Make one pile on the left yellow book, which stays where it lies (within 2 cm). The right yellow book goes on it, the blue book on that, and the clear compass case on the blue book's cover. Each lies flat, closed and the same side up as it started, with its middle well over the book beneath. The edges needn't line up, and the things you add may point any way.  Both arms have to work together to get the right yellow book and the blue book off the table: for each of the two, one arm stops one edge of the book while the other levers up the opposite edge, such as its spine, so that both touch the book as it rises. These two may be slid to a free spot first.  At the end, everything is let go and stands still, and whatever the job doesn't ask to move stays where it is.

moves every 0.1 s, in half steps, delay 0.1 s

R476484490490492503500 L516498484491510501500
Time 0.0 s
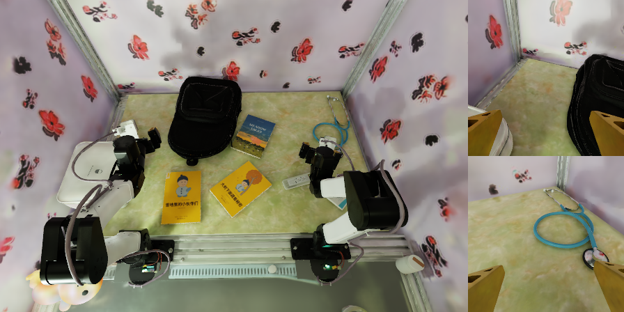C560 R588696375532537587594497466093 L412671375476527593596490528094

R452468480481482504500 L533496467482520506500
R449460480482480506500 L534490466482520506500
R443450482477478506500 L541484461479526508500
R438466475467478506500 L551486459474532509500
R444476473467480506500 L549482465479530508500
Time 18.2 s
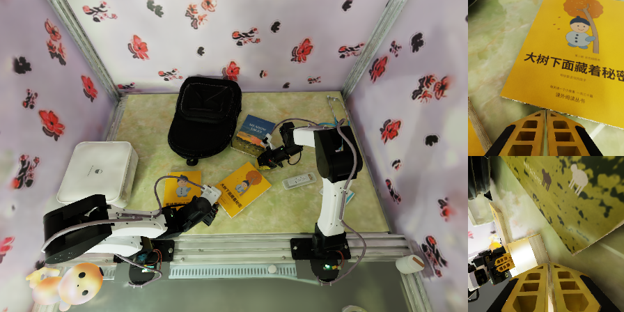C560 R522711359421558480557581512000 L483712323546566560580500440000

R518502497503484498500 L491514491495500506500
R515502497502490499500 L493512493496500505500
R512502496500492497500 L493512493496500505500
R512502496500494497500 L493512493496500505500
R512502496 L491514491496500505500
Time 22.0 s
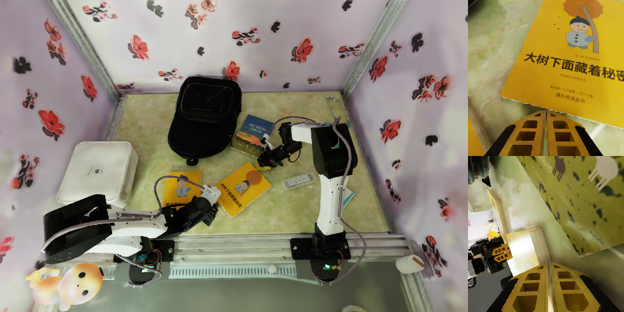C560 R523711357422557473554582517000 L483712323546566560580500439000

R459430453483502522500 L527472510505500487500
R462426456482502527500 L526472509505500487500
R461420459482504530500 L527472510505500487500
R462414463484506533514 L527472510505500487500
R463408465485510535507 L527472510505500487500
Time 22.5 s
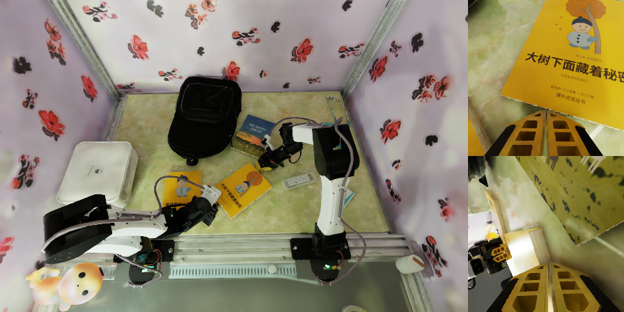C560 R524710356423558474556581515001 L483712323546566560580500439000

R458402466488510538515 L527472510505500487500
R457408464488510535510 L527472510505500487500
R452414468489506537508 L527472510505500487500
R450418467491502536500 L527472510505500487500
R449424470490500534500 L527472510505500487500
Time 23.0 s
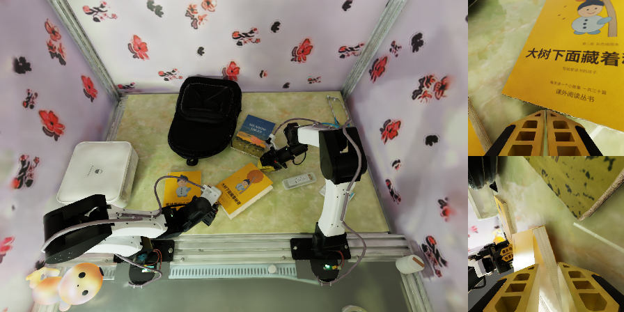C560 R525706355420556479555583509016 L483712323546566560580500439000

R451428469492498533500 L527472510505500487500
R451428469492498533500 L527472510505500487500
R451430469493496532500 L527472510505500487500
R451430469493496532500 L526472509505500487500
R451430469493496532500 L527472510505500487500
R463458462493492522500 L522478507505502489500
R472482456495486513500 L518486504501502492500
R479502453495484506500 L516490501500502493500
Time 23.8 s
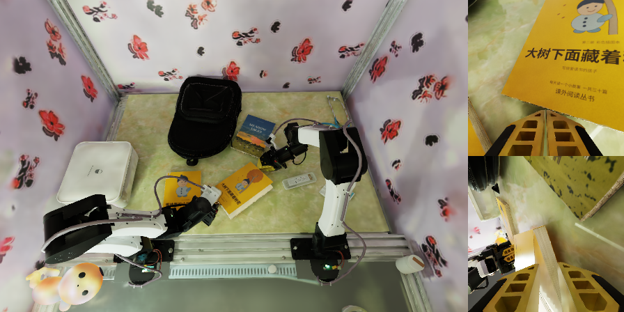C560 R525706355419555479555583509016 L483712323546566560580500439000

R479502453493484505500 L516490501501502494500
R478500462493482505492 L510494500
R475490471497480507492 L504498499499500498500
R478488486502476503487 L502502499498500501500
R483488500509474499492 L498506497
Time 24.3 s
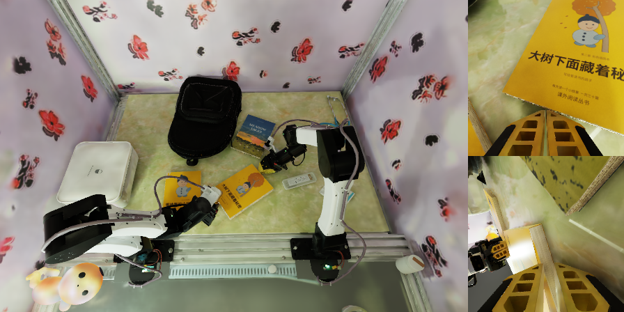C560 R526710353424559473558581513004 L483712323546566560580500439000

R485486503511478502500 L498506497
R492486506511480502500 L497508495498500504500
R495490506511480502500 L495508496
R495492511512480499500 L494510495
R495496511512480499500 L494510495
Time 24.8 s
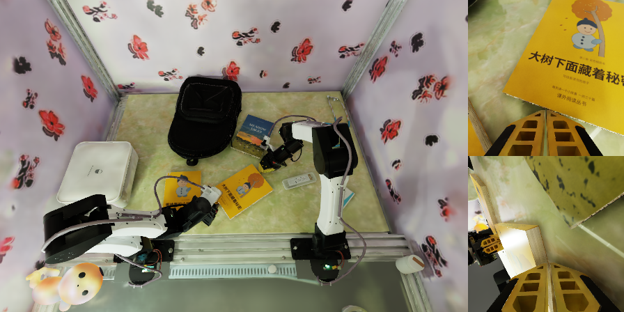C560 R527711354430563466559577522000 L483712323546566560580500439000

R495494506510486500500 L494510495
R493498505510482500500 L494510495496500505500
R493504505510476497500 L494510495496500505500
R491504504510480497500 L494510495496500505500
R490506503510486500500 L494510495
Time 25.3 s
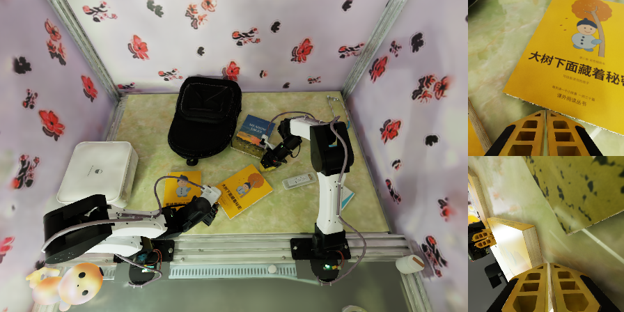C560 R528711355436566461560575529000 L483712323546565560580500439000

R487506502510490503500 L494510495
R487504502508494504500 L494510495
R485504503508494504500 L494510495
R485504503508494504500 L494510495
R485504503508494504500 L494510495
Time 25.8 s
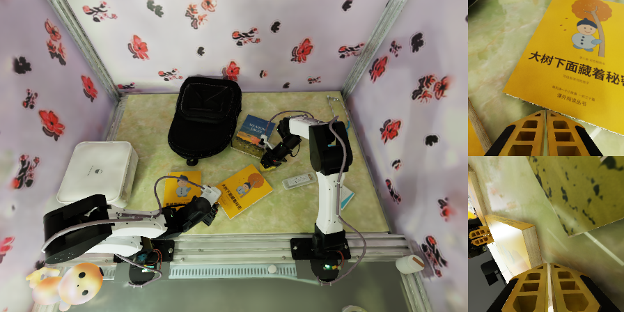C560 R528712355437567460559574532000 L483712323546565560580500439000

R485504503507496503500 L494510495
R485502503505496504500 L494510495
R486502505505496504500 L494510495
R484502492505498504500 L493512493496500505500
R483502480502500503500 L489516491495502506500
R476502470499498506500 L499506496497502502500
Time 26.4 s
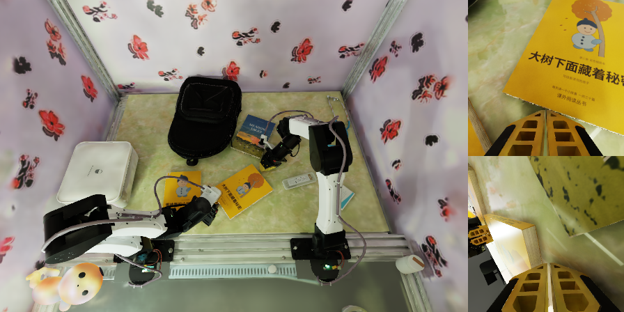C560 R528712355438567460559574533000 L483712323546565560580500439000

R471500462495498506500 L506498498499502498500
R469498463493498505500 L508494501499500496500
R471498466493498505500 L514488502503502493500
R500500500500500500500 L500500500500500500500
R500500500
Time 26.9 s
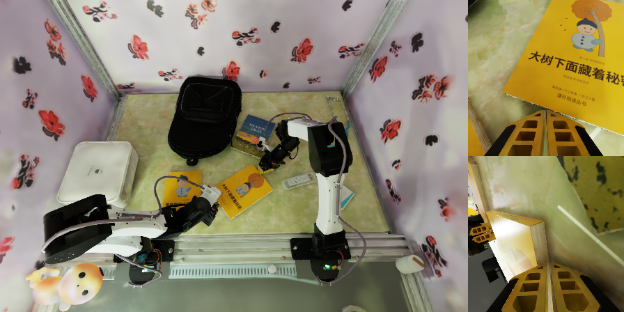C560 R526711352436565459557576532000 L483712323546565560580500439000

R500498500
R496498498
R490498490 L498506494497502502500
R484500482503500500500 L496514491495502503500
R480498475500500503500 L502504496497502500500
R478496472495500503500 L508498497499502498500
R476494466491500504500 L513492501499502496500
R476494466490500503500 L513492501
R473492463488498504500 L516488501500502493500
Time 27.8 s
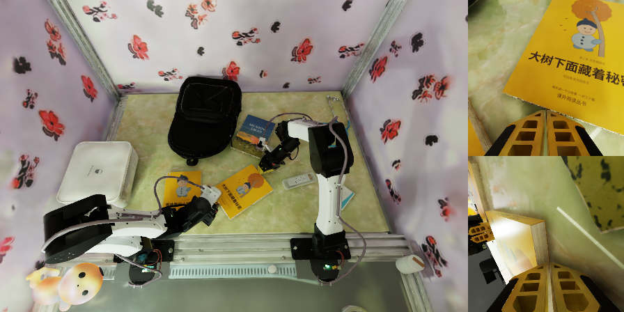C560 R526712352436566460556575534000 L483712323546565560579500439000

R471492459485498503500 L520484503503502490500
R468492454483498504500 L523478505504502488500
R465490451482498506500 L527474508502502486500
R464490449482498506500 L530472508504504485500
R464490449482498506500 L530472508504504485500
R466490448482498506500 L529472506504504485500
R466490448482498506500 L529472506504502485500
R464490449482498506500 L529472506504502485500
R464490449482498506500 L530472508504502485500
R464490449480498507500 L530472508504502485500
R464490449480498507500 L529472506504502485500
R464490449479498505500 L530472508504502485500
R457464457484500512500 L530472508504502485500
R450438464488502518500 L530472508504502485500
R450432464482502523500 L529472506504502485500
R448426465477504526500 L529472506504502485500
R452422468475504530500 L530472508504502485500
R456420470472504532500 L530472508504502485500
R458416471471506535514 L529472506504502485500
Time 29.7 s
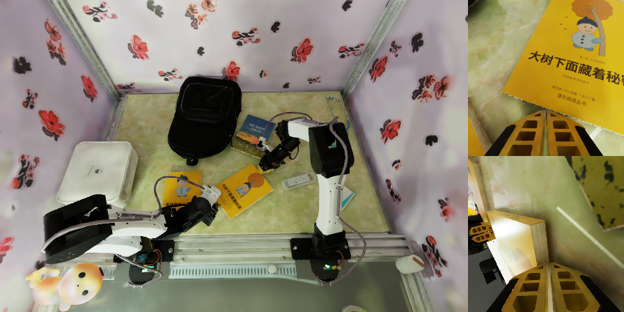C560 R526710352437566460556575534000 L483712323546565560579500439000

R460414475472508537507 L530472508504502485500
R461412473476516539515 L530472508504502485500
R460412472479520539510 L529472506504502485500
R459418473481520536508 L530472508504502485500
R456420472484516533500 L529472506504502485500
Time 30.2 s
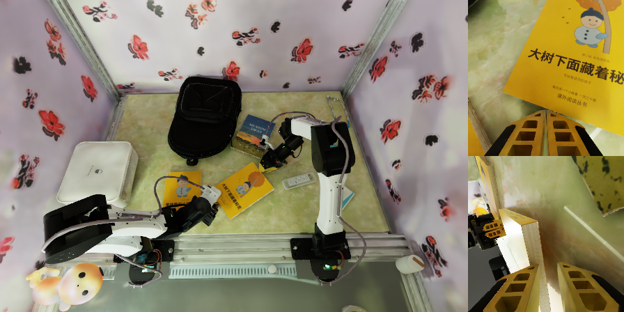C560 R528707351432560458553580528016 L483712323546565560579500439000

R451420479490512531500 L529472506504502485500
R450420482489510530500 L530472508504502485500
R450424482489510530500 L530472508504502485500
R450424482489510530500 L530472508504502485500
R450424482489510530500 L529472506504502485500
R450424482489510530500 L530472508504502485500
R451408476491516536500 L530472508504502485500
R451392469495520541500 L529472506504502485500
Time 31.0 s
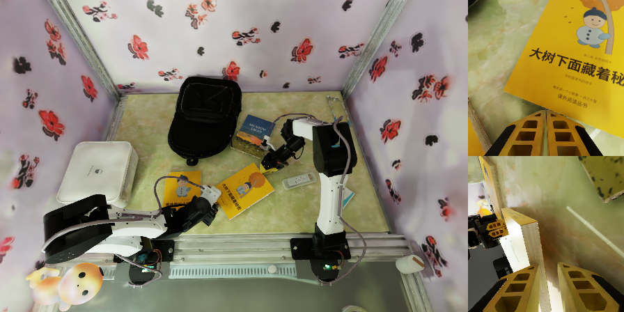C560 R528707350430558459552581526016 L483712323546565560579500439000

R451386469494524543500 L529472506504502485500
R448388475492524545500 L530472508504502485500
R445400475490524544505 L529472506504502485500
R448410471486522542505 L529472506504502485500
R446412465486520539508 L530472508504502485500
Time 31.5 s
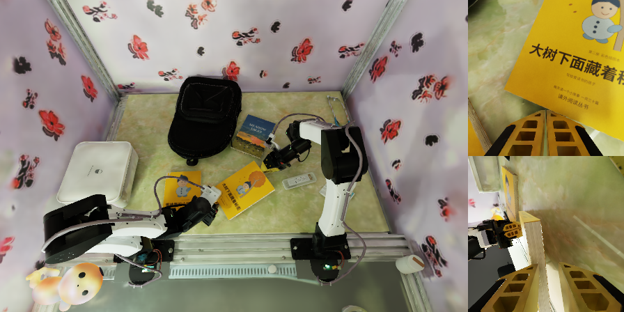C560 R528699348422553468547585524019 L483712323546565560579500439000

R443410462485518538507 L530472508504502485500
R442412456484518536511 L529472506504502485500
R440418450481516536508 L529472506504502485500
R445434453483510532505 L529472506504502485500
R452450460486502525500 L530472508504502485500
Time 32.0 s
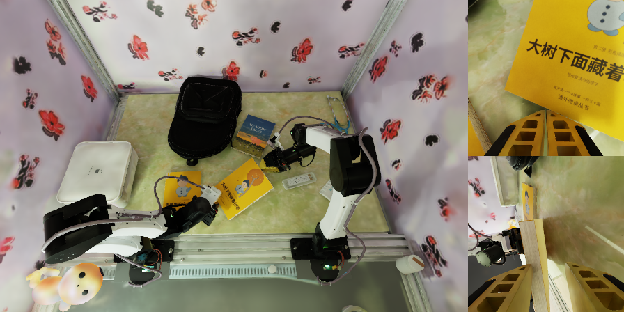C560 R526691347413544479541590516033 L483712323546565560579500439000

R456462465488496521500 L530472508504502485500
R460468465492492516500 L530472508504502485500
R465472464493492515500 L530472508504502485500
R467474464494492512500 L529472506504502485500
R467476464494492512500 L529472506504502485500
